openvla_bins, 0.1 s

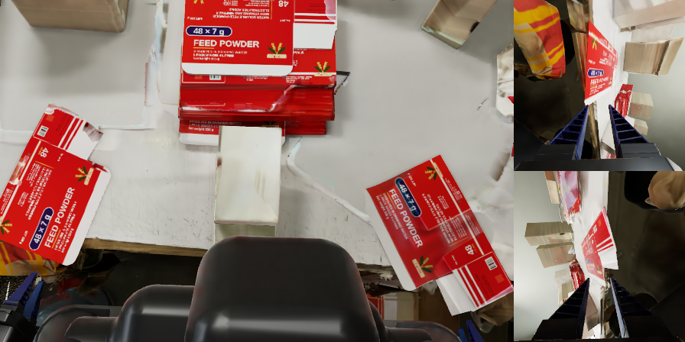R 410 310 892, 1 -80 60, -1 60 80, 42. L -440 219 905, 10 -78 61, 6 -61 -79, 41. Camera 992, 0 -18 -98

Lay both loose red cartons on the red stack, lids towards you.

129 129 128 129 128 129 100 127 129 129 128 129 127 99
